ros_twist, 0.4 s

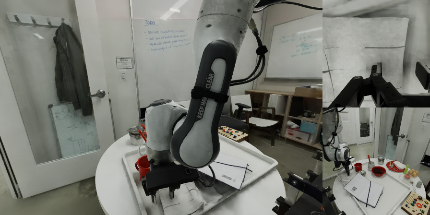R 447 315 29, 1 -1 -100, 28 96 -1, 50. Camera 132 481 442, 85 -46 -25, -48 -88 -3

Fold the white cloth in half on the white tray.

twist: {linear: {x: -0.001, y: -0.002, z: 0.001}, angular: {x: 0.00, y: 0.00, z: 0.00}}
gripper: {position: 0.000}
